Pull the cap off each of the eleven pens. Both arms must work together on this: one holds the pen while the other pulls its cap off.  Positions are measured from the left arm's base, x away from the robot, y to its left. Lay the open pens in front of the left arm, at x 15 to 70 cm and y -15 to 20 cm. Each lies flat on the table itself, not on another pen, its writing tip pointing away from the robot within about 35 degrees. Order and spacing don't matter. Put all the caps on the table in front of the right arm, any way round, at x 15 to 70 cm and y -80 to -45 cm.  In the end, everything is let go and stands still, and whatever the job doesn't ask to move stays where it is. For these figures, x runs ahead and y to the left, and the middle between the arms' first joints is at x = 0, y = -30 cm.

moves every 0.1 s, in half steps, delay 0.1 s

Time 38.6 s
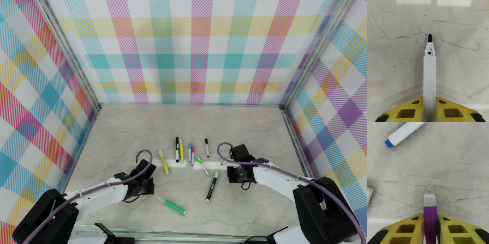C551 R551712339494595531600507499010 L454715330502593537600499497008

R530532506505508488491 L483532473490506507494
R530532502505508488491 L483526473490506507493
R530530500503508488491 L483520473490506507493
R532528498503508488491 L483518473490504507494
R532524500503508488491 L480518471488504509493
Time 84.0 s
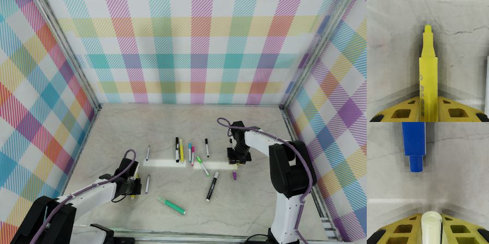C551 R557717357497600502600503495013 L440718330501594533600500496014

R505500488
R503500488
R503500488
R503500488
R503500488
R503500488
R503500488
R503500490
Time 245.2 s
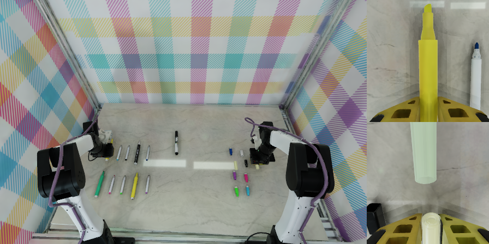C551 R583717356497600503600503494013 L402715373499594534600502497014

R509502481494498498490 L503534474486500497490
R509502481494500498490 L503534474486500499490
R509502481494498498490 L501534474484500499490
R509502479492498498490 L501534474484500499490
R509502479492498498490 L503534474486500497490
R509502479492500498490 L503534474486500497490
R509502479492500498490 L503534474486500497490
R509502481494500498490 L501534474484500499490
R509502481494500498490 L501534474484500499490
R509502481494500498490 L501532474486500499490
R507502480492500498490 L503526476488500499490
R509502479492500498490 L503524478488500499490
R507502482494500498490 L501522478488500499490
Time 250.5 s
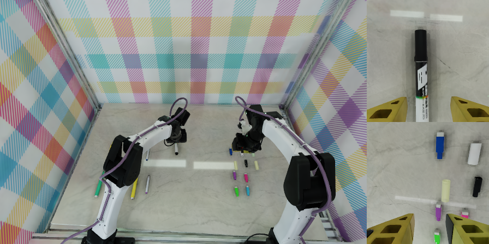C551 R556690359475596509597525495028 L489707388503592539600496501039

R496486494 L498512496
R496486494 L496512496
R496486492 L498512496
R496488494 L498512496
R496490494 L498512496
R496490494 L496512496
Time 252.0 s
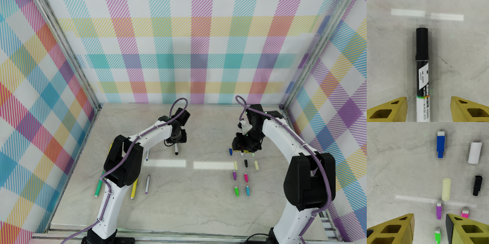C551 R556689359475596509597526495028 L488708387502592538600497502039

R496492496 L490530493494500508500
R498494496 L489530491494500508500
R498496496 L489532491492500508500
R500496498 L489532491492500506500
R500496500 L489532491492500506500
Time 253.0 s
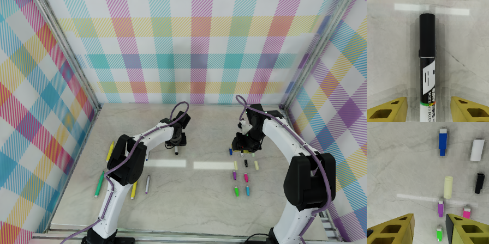C551 R556689358474596508596527495028 L487715386499594535600500502039

L491528490492500506500
L489532491492500506500
L491532488492500506500
L491526490494500504500
L491526490494500504500
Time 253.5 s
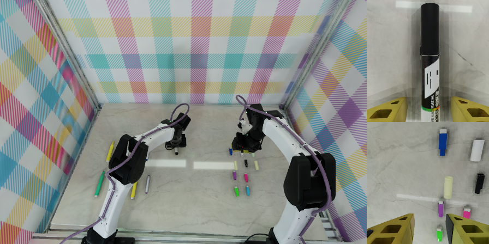C551 R556688358474596508596527495028 L487717386498594533600502502039

L491532488492500506500
L500500500500500500500
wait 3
R500498500502500500515 L500502500500500500461
R500498500502500500515 L500502500500500500461
R500498500502500500508 L500502498500500500483
L500502498500500500487
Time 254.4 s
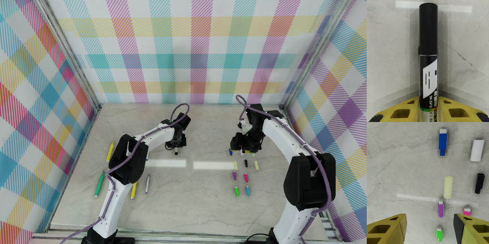C551 R556688358474596508596527495043 L487717386498594533600502502015

L502478504504500498487
L504456508508500496487
R472490499502500508500 L510408499515500481490
R442482499505498518500 L518360493522500469490
R398470497506496530500 L525344447521502451490
R368462495508496540500 L539344414521504437490
R352458498508496546500 L546378379512506429490
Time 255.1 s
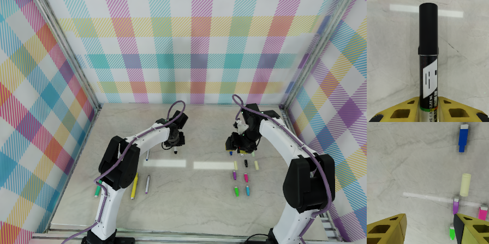C551 R550686357469595507595532496043 L487708383504593536600495503015

R346458500509496550500 L561412365508510427490
R346464500503498552500 L568432356504512424490
R346470502501498552500 L570434354504514422490
R360494503494500544500 L567432370504512424490
R374520507488500537500 L564430386506512428490
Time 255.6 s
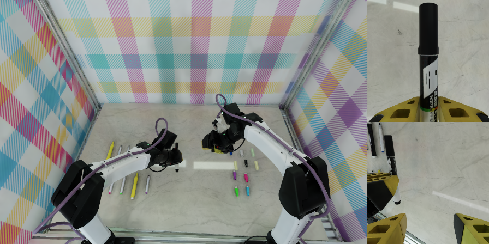C551 R518677355442581508581558501043 L490696350539585535591458501015

R406548511483502523500 L554460429501508444490
R431576516479502511500 L542492460496508460490
R459570516484502505500 L533494488497506474490
R475546515492502502500 L526492495499506480490
R483524515 L520490495501506486490
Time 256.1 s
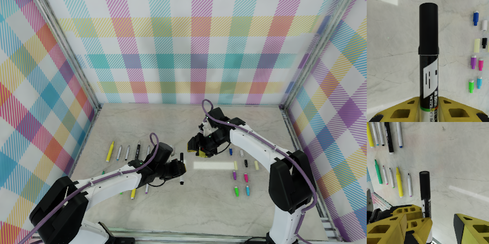C551 R504682354434575501575566495043 L496695338557576532580440501015

R487518515 L516490495503506488490
R487520513 L514492495503506490490
R487520513 L514492495503506490490
R487520511 L512494493501506490490
R487520511 L512494493501506490490
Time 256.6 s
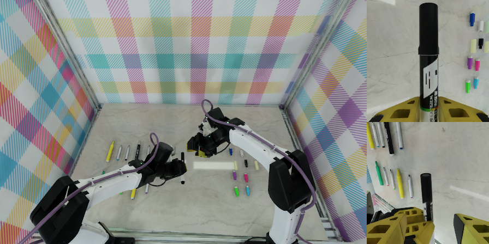C551 R504682354434575502575566494043 L496694338558575532579438501015

R487520511 L512494493501506490490
R487520511 L512494493501506490490
R487520511 L512494493502504492490
R488520509 L512494493502504492490
R492520506 L510494493504504492490
R496512504 L510494493504506492490
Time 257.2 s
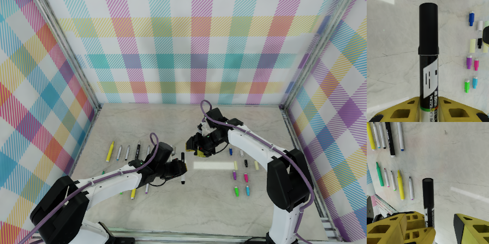C551 R503684355433575502574567495043 L497694338559574532578438501015

R498506502 L510494493504506492490
R500504500 L510494493504506492490
R500506500 L510494495504506492490
R500506500 L510494493504506492490
R500506500 L510494495504506492490
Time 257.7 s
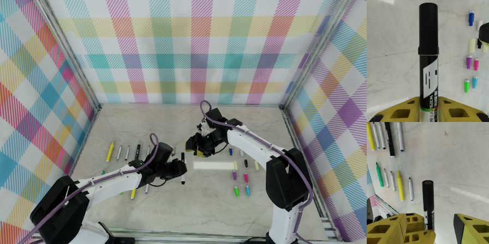C551 R502684356433574502574567495043 L497694338559574532578437501015

R500506500 L510492495504504494490
R500506500 L510492495504504494490
R500506500 L508492496502504494490
R500506500 L508494496502504494490
R500506500 L508494496502504494490
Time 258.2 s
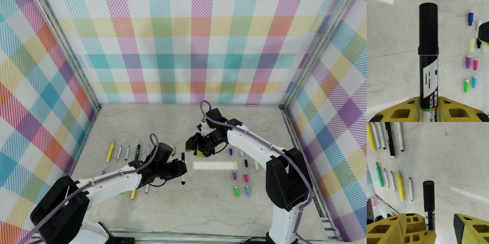C551 R502684356433574502574567495043 L497694338560574532578437501015

L508494496502504494490
L508494496502504494490
L508494496502504494490
L508494496502504494490
L506494498
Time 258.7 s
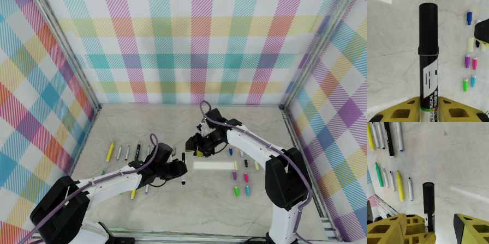C551 R502685356433574502574567495043 L497694338561573531577436500015

L504492498
L502494500
L502494500
L502494500
R486518501 L500498500
R472536501498498498500 L500500500500500500490
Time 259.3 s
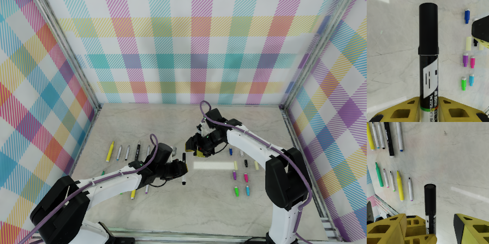C551 R502685356433574502574567495043 L498694338562572531576435500015

R460550500
R456558498496498496500
R466544504
R474534507
R489518511
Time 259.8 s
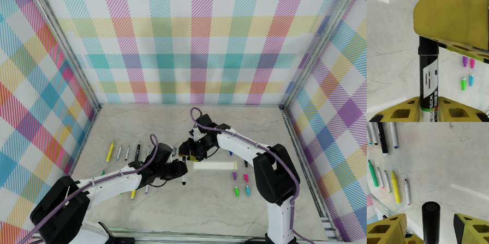C551 R495693355433574497574567495043 L498694338562572531576435500015

R497510510
R502506508
R504508506
R504508504
R506508504
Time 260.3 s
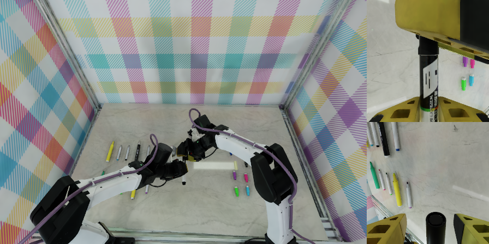C551 R493694356432574498574568495043 L498694338562572531576435500015

R506508504
R506510504
R506508504
R506508504
R506508504
R506508504
R506508504
R506508504
R504508502
R502506500
R502506500
R500504498
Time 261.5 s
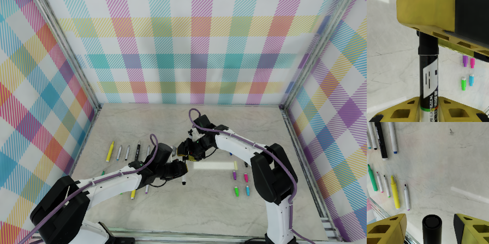C551 R493695356434575500575566495043 L498694338562572531576435500015

R500504498
R500504498
R500504498
R500504498
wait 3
R500502498500500500460
R500502498500500500460
R500500500500500500478
R502500500500500500488
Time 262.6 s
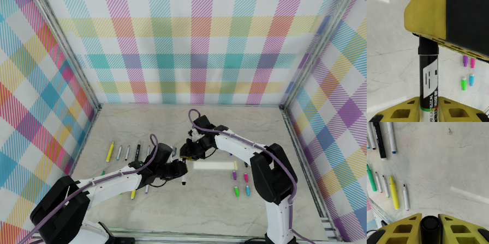C551 R493695356434575500575566495014 L498694338562572531576435500015

R502498500500500500488
R502498500500500500488
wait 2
R503494514504502500490 L501506488496504502490
R505492528510504501490 L501512476492506502490
R508484546516508501490 L500520460484510503490
R511478563524512503490 L501530444478514505490
R512470581532514502490 L500538426472518507490
R515460601540518504490 L499546408464522508490
R520450621548522503490 L496552390456526508490
R526442641556526505490 L495556374450530509490
R573448600544520496490 L470552433459524520490
R612462534521510483490 L441534525480510529490
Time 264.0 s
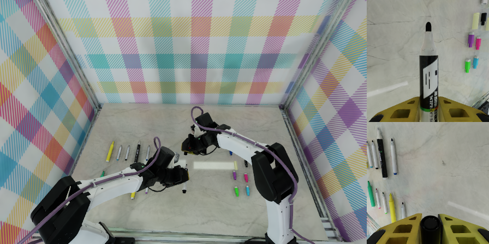C551 R496695365436575512576565498014 L499697329563575518577436500015

R645474478506502470490 L427518596498504534490
R665474445498498464490 L423504628508504534490
R671472431496494460490 L419504626510508538490
R670478423492492458490 L414512621510508542490
R672490415488490457490 L408516619508506546490
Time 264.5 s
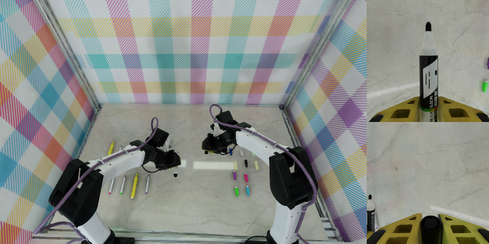C551 R520695366448584519584553495014 L490698347552584515585448502015

R673496409484490455490 L406518619508506546490
R675498405482490455490 L406516621506504546490
R673496405484490455490 L404516621506504546490
R673496403482488455490 L404516619504504546490
R671498403482488455490 L402518617505504548490
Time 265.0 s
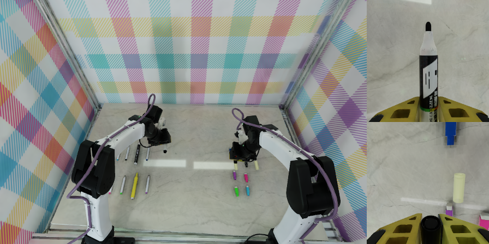C551 R555699352473596510596527491014 L475697379531591526595468498015

R650516414482488457490 L402522617503502548490
R628534421482488459490 L402526615503502548490
R579550442486488471490 L409550595500500544490
R546556467493490480490 L416572571498500544490
R524546493501492490490 L435596527492500534490
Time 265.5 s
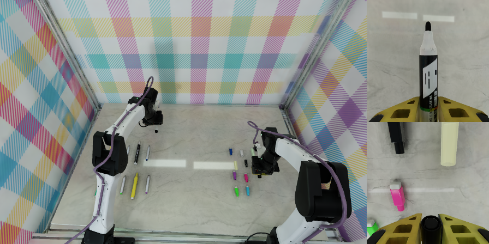C551 R578708338494600497599506492014 L462698408512592537599489496015

R518538505504494494490 L454602504489500525490
R514526507504496496490 L468586494491500517490
R514518503 L474572497497500512490
R512512499 L478562503499500510490
R512510495 L478556503499500510490
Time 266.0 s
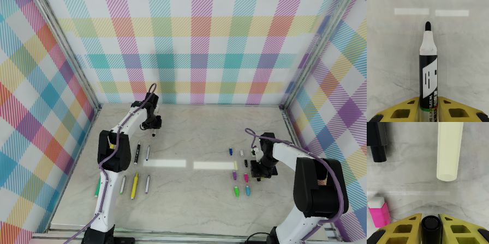C551 R579715339496600499600504494014 L458710409504594533600498496015

R512510493 L480550503498498508490
R512510491 L478552499496498508490
R512508491 L478558497494498508490
R512502491 L478560495494498508490
R511500489 L478556495494498508490
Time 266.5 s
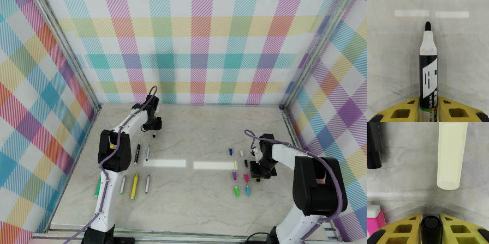C551 R579717339496600500600504494014 L458712410504594535600498496015

R511500489496500496490 L478548493494498508490
R511500487496500496490 L478540495496498508490
R511500487494500496490 L478538495494498508490
R511500487494500496490 L478536493494498508490
R511500487494500496490 L478534495494498508490
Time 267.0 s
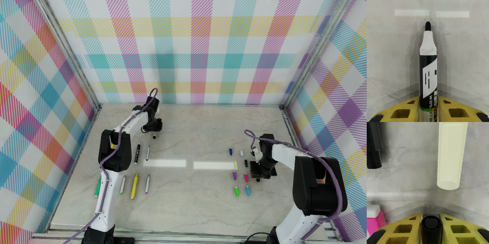C551 R579717339496600500600504494014 L458715410504594535600498496015

R511500489 L478534495494498508490
R511500489 L478534495494498508490
R512500491 L478534495494498508490
R512500491 L478534495494498508490
R512500491 L480530495496498508490
R512500491 L484520497498500506490
R512500491 L486516497
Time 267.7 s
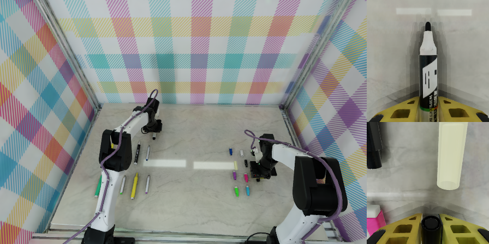C551 R579717339496600500600504494014 L457717410502594534600499496015

R512500491 L486516495
R512500491 L486516495
R512500491 L486516495
R512492495500500496518 L486508495498498504517
R512484497502500496518 L486500497500498504517
R514456507514500493515 L488472503504498502514
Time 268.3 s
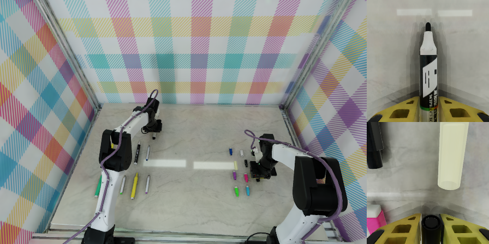C551 R579717339496600500600504494022 L457718410502594534600500495023

R517430517524500493500 L490444505510498499500
R521386523542500492500 L488400507518498497500
R525352527553500489500 L488354509528500495500
R540354506553500487500 L474326503534500494500
R553372487545500486500 L464310502540500492500
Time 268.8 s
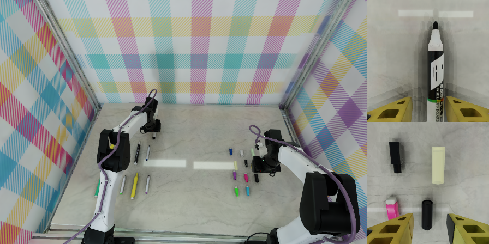C551 R580706343498599517600503495030 L456716410501594535600501496030

R554408469531500486500 L462330498538500492500
R548428467525500485500 L464362496532500494500
R531454474513498489500 L482408499522502495500
R519472481508498492500 L498438500516504495500
R511482487504498494500 L506450502512504495500
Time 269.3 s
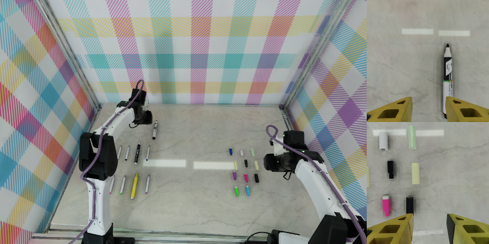C551 R588687341505591541600498493030 L448694409502587549600499498030

R509486489 L508450500512504495500
R509484489 L508446502512504495500
R509484489 L508446502512502495500
R509484489 L508448502512502495500
R509484489 L508448502512502495500
R510482491 L508448502512502495500
R510482491 L508446502512502495500
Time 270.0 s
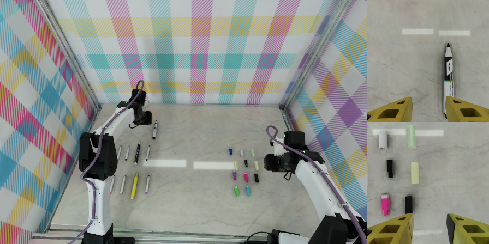C551 R588687341505591540600497494030 L448694409502587549600500497030

R510484491 L508446502512502495500
R508486492 L508448502512502495500
R508486492 L508450502512502495500
R508486492 L508450502512502495500
R508486492 L508452502512502495500
R508486492 L508452500510502495500
R506488492 L508452500510502495500
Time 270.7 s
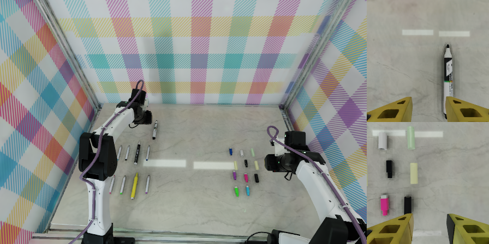C551 R589686341506591542600497494030 L448694409502587550600500497030

R504494494 L508452500510502495500
R502500494 L508452500510502495500
R502502496 L508454500510502495500
L508452500510502495500
L508458500510502495500
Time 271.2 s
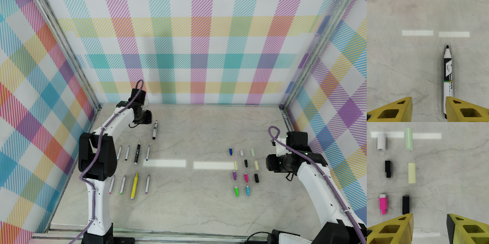C551 R589685340507590542600496494030 L448693409502587550600499497030

L506468500506502496500
L506476500506502498500
L506478500
L506478500
L506478500
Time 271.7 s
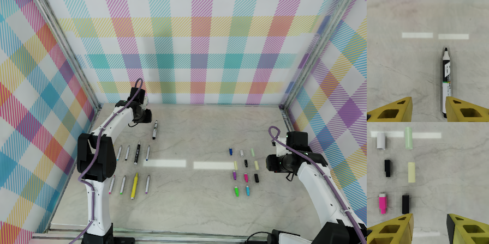C551 R589685340507590542600496494030 L448690409502586552600499497030

L508478500504502496500
L508478500504502496500
L506478500504502498500
L506478500
L506478500
L506478500
L506478500504502498500
L506478500
L506478500
L506482500
L504488500
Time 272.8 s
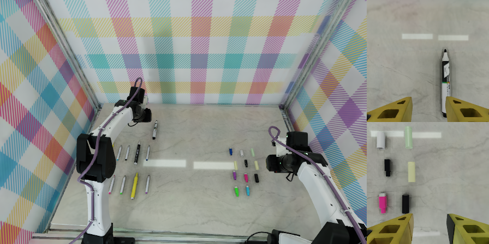C551 R589685340507591542600496494030 L448689409502585553600499497030

done
